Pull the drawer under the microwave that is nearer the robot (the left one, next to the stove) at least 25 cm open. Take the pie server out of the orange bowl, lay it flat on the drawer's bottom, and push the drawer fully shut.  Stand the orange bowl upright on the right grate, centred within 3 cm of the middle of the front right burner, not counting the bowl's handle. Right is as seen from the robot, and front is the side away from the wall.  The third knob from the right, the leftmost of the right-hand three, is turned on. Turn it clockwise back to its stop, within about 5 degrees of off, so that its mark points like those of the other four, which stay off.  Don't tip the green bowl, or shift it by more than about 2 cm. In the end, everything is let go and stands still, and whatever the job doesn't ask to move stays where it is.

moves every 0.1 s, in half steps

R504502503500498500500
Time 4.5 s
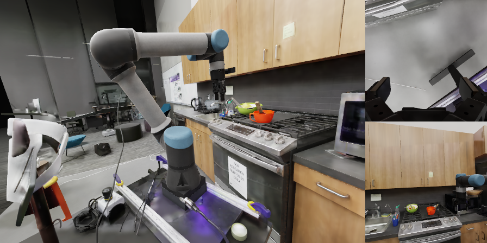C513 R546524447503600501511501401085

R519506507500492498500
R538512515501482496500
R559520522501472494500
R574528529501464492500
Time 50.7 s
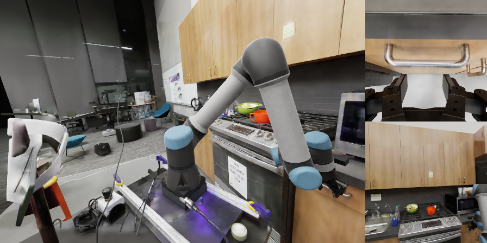C513 R644626385539591515535500406045

R460396499
R466376521500502502500
R473382538497502506500
R479384553497500508500
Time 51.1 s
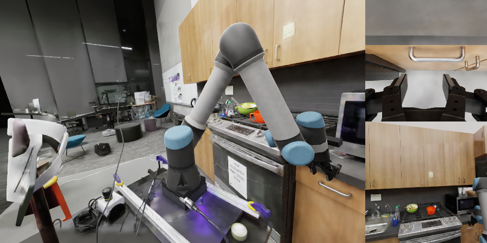C513 R638606389537592514534500406045

R477384553496500510500
R477386553496500510500
R479386553496500510500
R479384553497500508500
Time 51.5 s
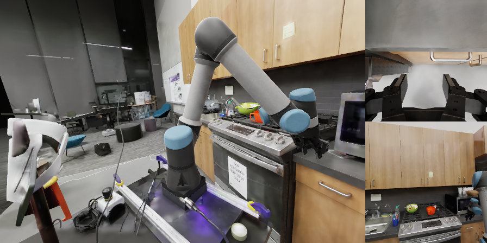C513 R634586399531594512535501406045

R479384553497500508500
R479384553495500507500
R479384553494500509500
R479382553497500508500
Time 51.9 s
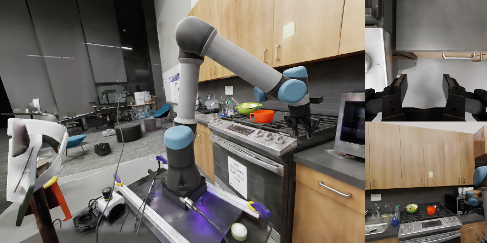C513 R630566409525596510535500406045

R479382555497500508500
R486424534
R495464515
hold
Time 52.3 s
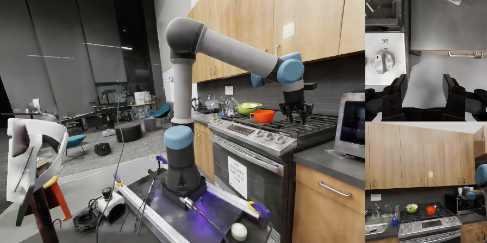C513 R628554414523597508535500406045

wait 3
R503498505500502500500
R516494523502506502500
R532490550505510505500
R549486581507516509500
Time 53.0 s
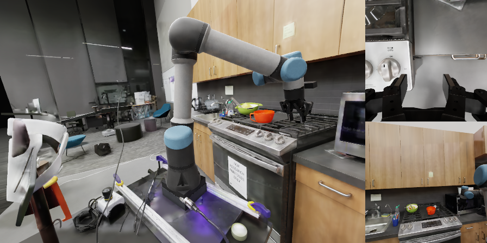C513 R632553420521597509531502405045

R556486611508520512500
R562488638510526514500
R558492660510528516500
R552496675507530517500
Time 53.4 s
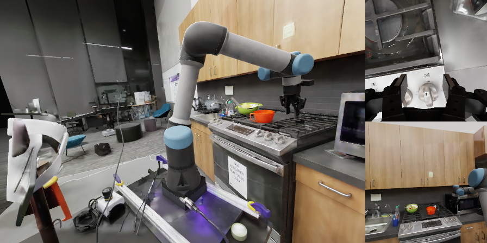C513 R643550445515598512515510402045

R539500687505530517500
R526506695503530517500
R510510694503530517500
R496516682502528514500
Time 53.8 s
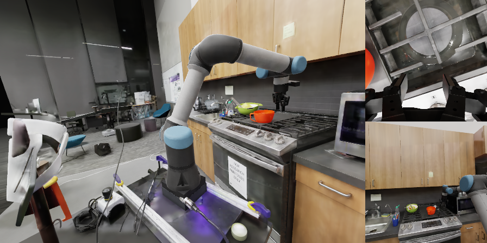C513 R647550479507599512495513401045

R485518664500526512500
R479518638498520512500
R480516606498516510500
R485514564499510506500
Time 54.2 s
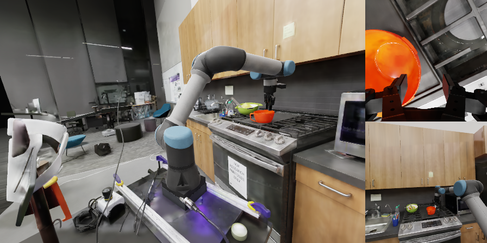C513 R644551503503599511482512402045

R493510529
R497508508
R500506500
R500506500
R500506500
R500506500
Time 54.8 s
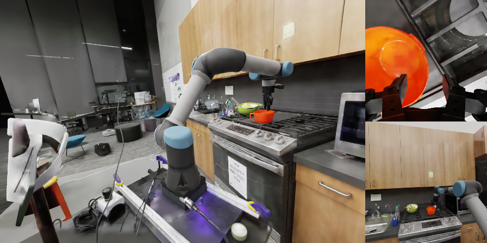C513 R644552505503599511480511403045

R500504500
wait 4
R502526502500502500500
R501570506500508500500
R501590506500510500500
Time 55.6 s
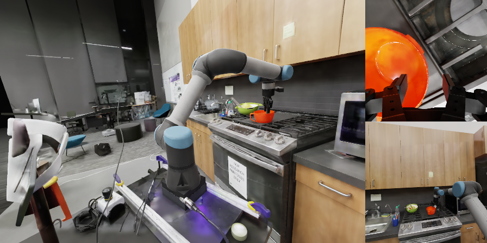C513 R644559506503599511478511403045

R499560504500508500500
R500520500
R500500500
hold
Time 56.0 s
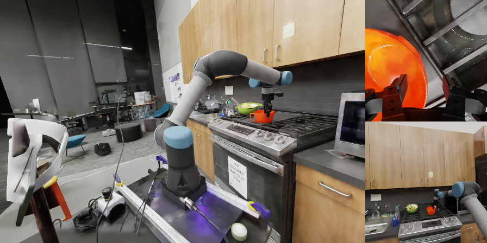C513 R644564506503599511475511404045

hold
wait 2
R500500500500500500460
R500500500500500500460
R500500500500500500460
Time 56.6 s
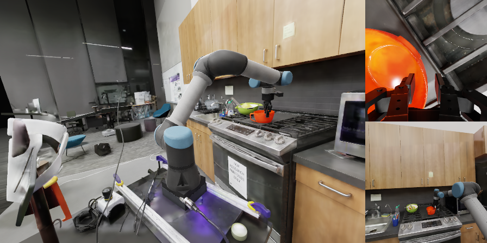C513 R644564506503599511475511404019

R500500500500500500474
R500500500500500500490
R500500500500500500495
R500500500500500500495
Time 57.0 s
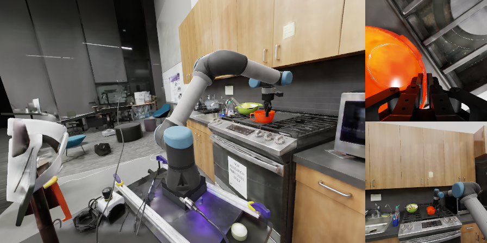C513 R644564506503599511475511404005

R500500500500500500495
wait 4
R500466500
R500430500
R500436500
R500466502
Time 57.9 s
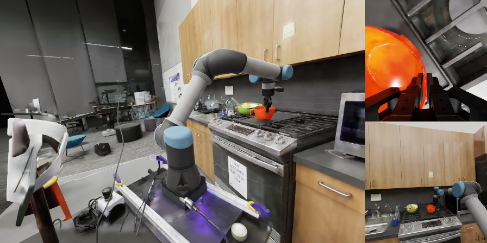C513 R644557506502599511475511404005

R500490502
R500490500
R500490500
R502490500
R502492500
R500494500
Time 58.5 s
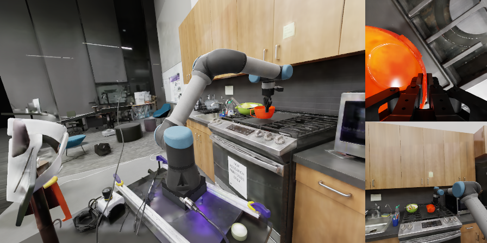C513 R644556506503599511475511404005

hold
hold
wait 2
R523506449500512500495
R564518334500540500495
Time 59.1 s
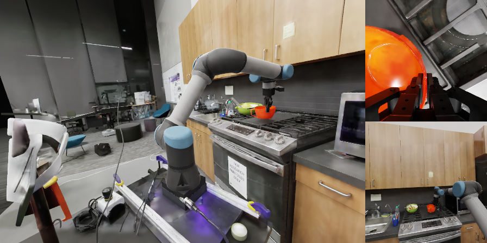C513 R646556501503599511471511405005

R588530229500564500495
R561522293500548500495
R532516359500532500495
R511506449500512500495
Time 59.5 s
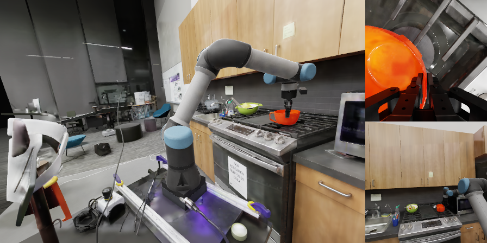C513 R656560467506599509446511416005

R507506459500510500495
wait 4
R500502498
R500504498
R500506498
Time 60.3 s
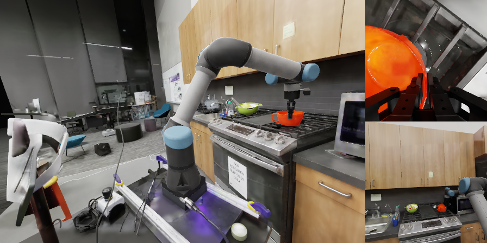C513 R656561464506599509444511418005

R500506500
R500508500
R500510500
R500510500
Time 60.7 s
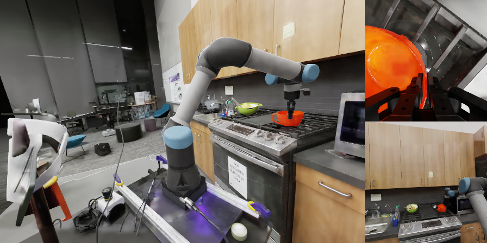C513 R657561464507599509444511418005

R500512500
R500514500
R500514500
R498516500
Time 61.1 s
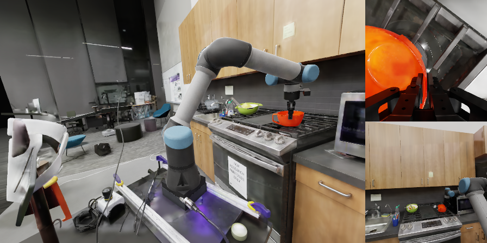C513 R657561464507599509445512418005

R498516500
R498518500
R500516500
R500514500
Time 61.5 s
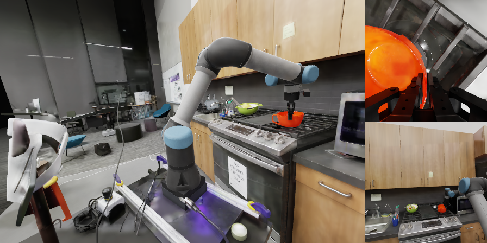C513 R657562464507599509445512418005

R500512500
R500512500
R500512500
R500512500
R500500500
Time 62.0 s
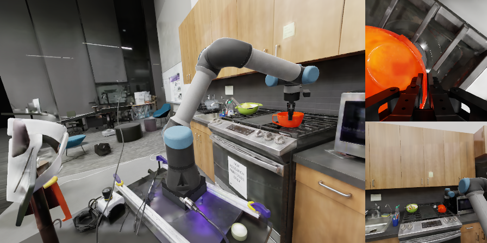C513 R657563464507599509444512418005

hold
R500498500
hold
R500500500500500500540
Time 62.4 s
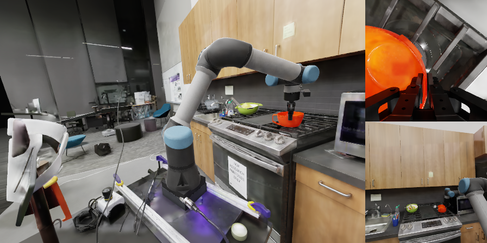C513 R657563464506599509444511418006

R500502500500500500540
R500502500500500500539
R500500500500500500526
R500500500500500500513
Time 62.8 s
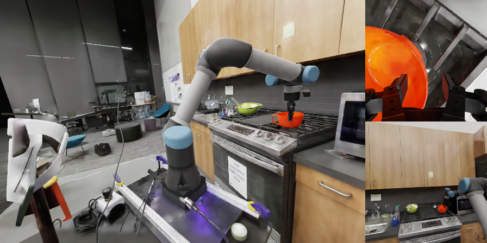C513 R657563464507599509444511418045

hold
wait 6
R497456495
R493410491
R492374488
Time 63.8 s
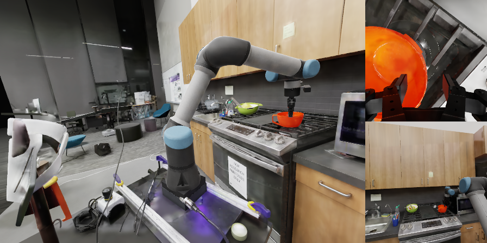C513 R656554463506599509444511418045

R492370488
R495414491
R499458496
R500492498
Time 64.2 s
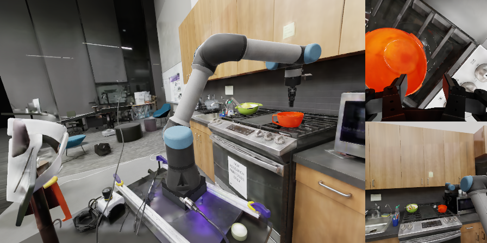C513 R655541462506599509444511418045

R500492500
R500494500
R500494500
R500494500
R500496500
hold
